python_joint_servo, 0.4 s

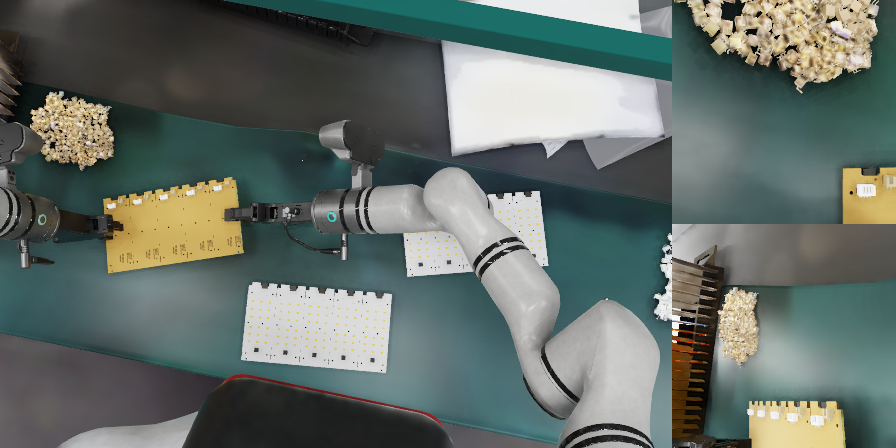R joints 50 122 -121 -37 -72 -52 163, 285 147 31, -9 84 -54, 18 -52 -84, 35. L joints -23 -51 155 93 -98 -33 -32, 225 340 9, 7 -21 -97, 31 -92 23, 0. Camera 161 -8 849, 16 3 -99, 19 -98 0
right.servo_j([0.870, 2.137, -2.116, -0.644, -1.253, -0.911, 2.837])
right.gripper.move(0.035)
left.servo_j([-0.399, -0.890, 2.708, 1.630, -1.719, -0.576, -0.567])
left.gripper.move(0.000)

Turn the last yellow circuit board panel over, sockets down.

right.servo_j([0.905, 2.175, -2.107, -0.607, -1.249, -0.890, 2.837])
